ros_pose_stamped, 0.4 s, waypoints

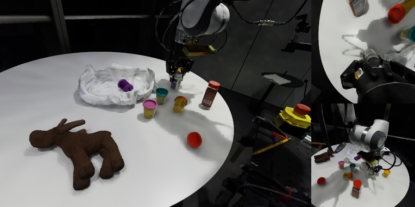R 582 -132 48, 0 0 -100, 39 92 -1, 46. Camera 287 464 351, 45 -69 -57, -78 -61 13
pose: {position: {x: 0.5815, y: -0.1321, z: 0.0482}, orientation: {x: -0.200, y: -0.980, z: 0.003, w: 0.001}}
gripper: {position: 0.0458}

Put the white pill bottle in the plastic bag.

pose: {position: {x: 0.6239, y: -0.0428, z: 0.1701}, orientation: {x: -0.349, y: -0.937, z: 0.002, w: 0.002}}
gripper: {position: 0.0058}
